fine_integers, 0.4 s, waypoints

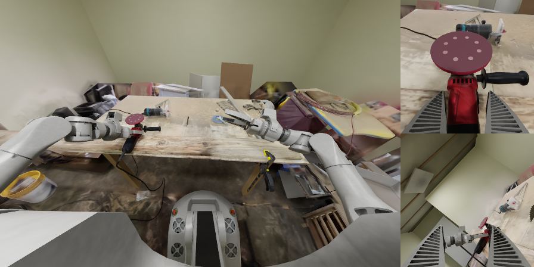R 352 -97 253, 37 92 15, 59 -11 -80, 91. L 434 448 69, 72 1 -70, 2 -100 1, 82. Base. Camera -103 27 552, 74 0 -67, 0 -100 0
35154,-9692,25250,-14626,-1874,-8301,9098,43430,44831,6887,28936,374,12215,8197,0,0,0

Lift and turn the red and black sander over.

35165,-9709,25245,-14626,-1869,-8303,9254,44607,44867,6300,28928,419,12221,8056,-11,12,-2
